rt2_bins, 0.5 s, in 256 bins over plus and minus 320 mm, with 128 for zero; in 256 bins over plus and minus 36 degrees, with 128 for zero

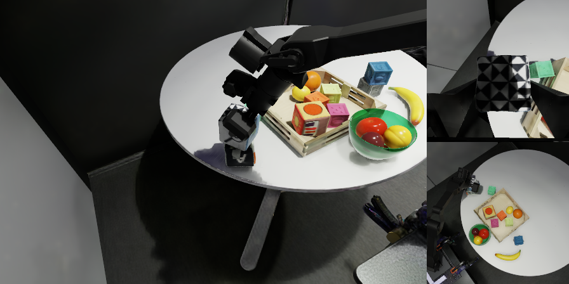R 488 316 142, 42 27 -87, 54 -84 0, 86. Camera 64 545 572, 66 -23 -72, -42 -90 -10

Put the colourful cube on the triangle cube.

0 125 126 130 128 128 128 1
